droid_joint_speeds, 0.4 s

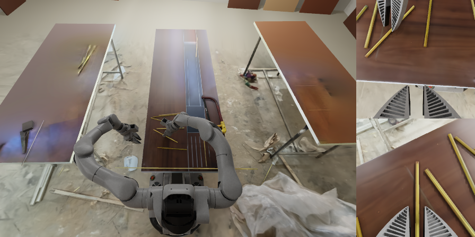R joints 18 3 -140 -61 117 -30 13, 600 108 29, 21 35 -91, 86 -51 0, 25. L joints -24 66 134 -84 -41 3 -59, 508 299 77, 3 -42 -91, -100 -8 1, 25. Camera -179 18 1380, 57 -1 -82, 0 -100 2

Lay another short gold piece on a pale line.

[-0.05, 0.03, -0.01, 0.06, -0.01, 0.00, 0.02, 0.79, 0.00, 0.00, 0.00, 0.00, 0.00, 0.00, 0.00, 0.78]
